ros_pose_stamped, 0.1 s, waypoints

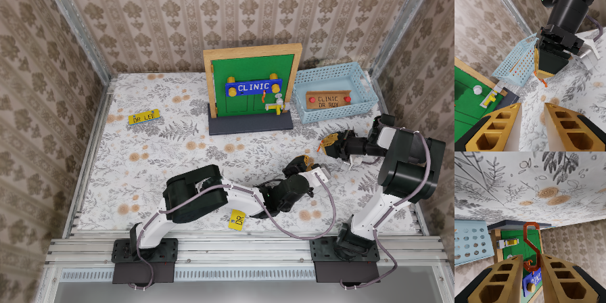R 336 -285 83, 39 77 -51, -85 51 12, 17. L 245 -210 123, 81 -55 -21, -56 -60 -58, 25. Camera -181 22 950, 49 3 -87, 0 -100 -3
right_pose: {position: {x: 0.3363, y: -0.2851, z: 0.0831}, orientation: {x: -0.402, y: 0.770, z: 0.288, w: 0.402}}
right_gripper: {position: 0.0174}
left_pose: {position: {x: 0.2451, y: -0.2096, z: 0.1229}, orientation: {x: -0.634, y: 0.448, z: -0.630, w: 0.009}}
left_gripper: {position: 0.0246}

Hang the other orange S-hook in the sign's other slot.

right_pose: {position: {x: 0.3298, y: -0.2723, z: 0.1282}, orientation: {x: -0.376, y: 0.704, z: 0.345, w: 0.494}}
right_gripper: {position: 0.0000}
left_pose: {position: {x: 0.2719, y: -0.2171, z: 0.1206}, orientation: {x: -0.665, y: 0.350, z: -0.659, w: -0.034}}
left_gripper: {position: 0.0235}
